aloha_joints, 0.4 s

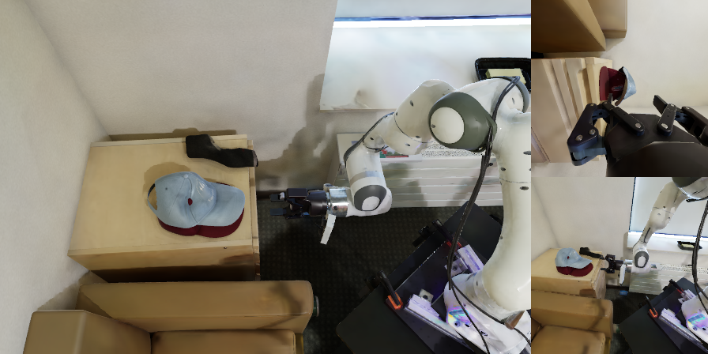R joints -20 53 19 -128 119 103 -95, 546 231 88, 60 80 0, 5 -4 100, 89. Camera 189 547 1196, 35 -29 -89, -64 -77 0
[-0.349, 0.922, 0.332, -2.231, 2.083, 1.803, -1.666, 1.00]

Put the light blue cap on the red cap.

[-0.367, 0.911, 0.319, -2.252, 2.060, 1.777, -1.678, 1.00]
